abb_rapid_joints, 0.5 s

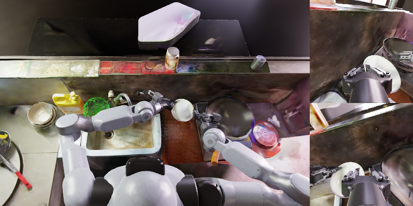R joints -141 3 87 135 111 0 41, 455 -316 213, 79 0 -61, -18 -96 -23, 34. L joints -4 -66 54 -98 -93 27 -30, 519 -202 185, 45 -68 -58, -73 -65 20, 6. Camera -5 2 1240, 44 -6 -90, -4 -100 5
T_ROB_R: MoveAbsJ [-141.0,3.1,86.7,135.0,111.2,0.1,40.6], vmax, fine, tool0;
T_ROB_R: g_MoveTo 33.6;
T_ROB_L: MoveAbsJ [-4.5,-66.1,54.2,-98.4,-93.4,26.5,-29.9], vmax, fine, tool0;
T_ROB_L: g_MoveTo 6.1;

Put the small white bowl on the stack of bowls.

T_ROB_R: MoveAbsJ [-139.7,30.6,93.6,131.3,113.4,-15.7,18.8], vmax, fine, tool0;
T_ROB_R: g_MoveTo 47.1;
T_ROB_L: MoveAbsJ [0.7,-52.6,57.1,-114.2,-89.4,21.1,-32.4], vmax, fine, tool0;
T_ROB_L: g_MoveTo 0.0;
